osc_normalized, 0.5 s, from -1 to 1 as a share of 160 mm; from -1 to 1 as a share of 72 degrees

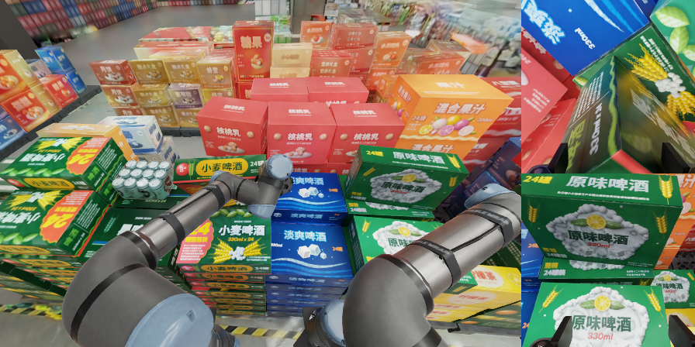R 224 -685 1328, 65 -6 -76, -9 -100 0, 87. L 508 -26 1228, 64 17 -75, -61 71 -36, 87. Camera -120 -32 1865, 71 2 -71, -1 -100 -3

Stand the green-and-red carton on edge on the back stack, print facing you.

[0.000, 0.000, 0.000, 0.000, 0.000, 0.000, -0.99, 0.047, 0.015, 0.018, -0.002, 0.024, 0.002, -0.99]
